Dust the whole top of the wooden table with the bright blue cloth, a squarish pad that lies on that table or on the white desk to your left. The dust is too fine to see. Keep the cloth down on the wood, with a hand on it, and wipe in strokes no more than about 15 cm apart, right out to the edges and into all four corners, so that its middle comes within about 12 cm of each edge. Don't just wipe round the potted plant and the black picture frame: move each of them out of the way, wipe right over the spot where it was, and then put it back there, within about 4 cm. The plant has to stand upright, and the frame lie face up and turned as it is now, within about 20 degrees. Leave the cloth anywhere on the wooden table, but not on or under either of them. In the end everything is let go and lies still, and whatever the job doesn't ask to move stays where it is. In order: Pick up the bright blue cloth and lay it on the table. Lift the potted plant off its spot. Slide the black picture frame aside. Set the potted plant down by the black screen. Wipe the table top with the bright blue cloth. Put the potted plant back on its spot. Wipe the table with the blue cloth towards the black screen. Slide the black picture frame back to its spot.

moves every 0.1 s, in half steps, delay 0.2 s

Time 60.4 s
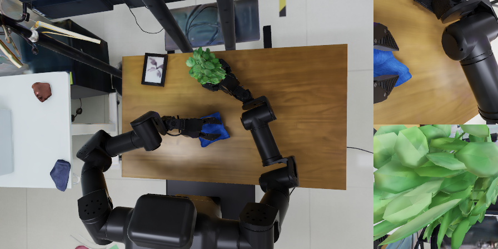C578 R461777314424535555559500581090e535731196 L479766246569572494490501401042e359718214

R500458504 L457526529495520508500
R500472504 L472504537502520502500
R500484504 L472504535502518502500
R500492502 L484504520500510500500
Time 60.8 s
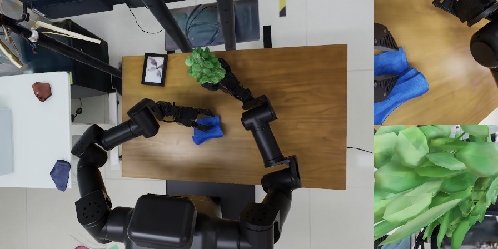C578 R461772314424536555559500581090e536731195 L469771254563576485477500403041e358713219

R500492502 L495504510
R500490504
R500492504
R500494502
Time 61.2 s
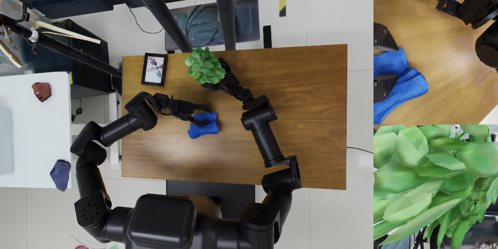C578 R461772314424535555559500581090e536731195 L467771256563576483473500404041e358711221

R500494502
hold
hold
hold
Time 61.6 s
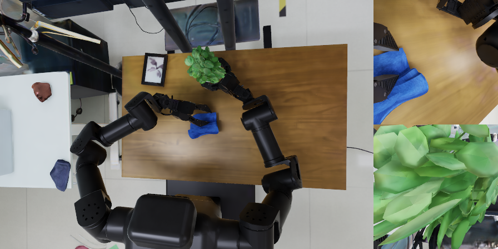C578 R461771314424535555559500581090e537731194 L467771256563576483473500404041e358711221

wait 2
R524500487500508500490 L500492496
R545500471500514500490 L501484492
R559510456498516500490 L505484476
R560512452498516500490 L508486465500502496500
R573510444498520500490 L511488455499502494500
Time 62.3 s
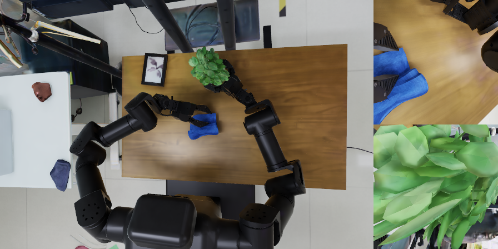C578 R468770310429534562566500575090e541732187 L467771255562577483474500404041e357711220

R586508435498524500490 L509492457499500494500
R592510430498524500490 L511492457499500492500
R592510428498524500490 L511492455497502492500
R592510430498526500490 L511492455497502494500
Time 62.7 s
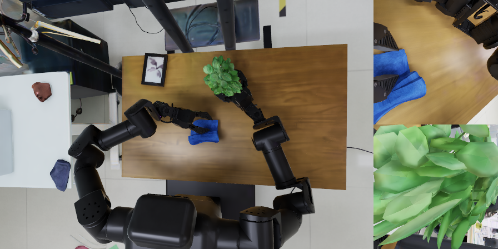C578 R485770300440534572577500564090e548730170 L468770246564574483474500404041e355713216

R592510430498526500490 L511492457499500494500
R590510429498524500490 L508492461499500494500
R592510430498524500490 L508492463499502494500
R592510430498526500490e492470411 L506492479
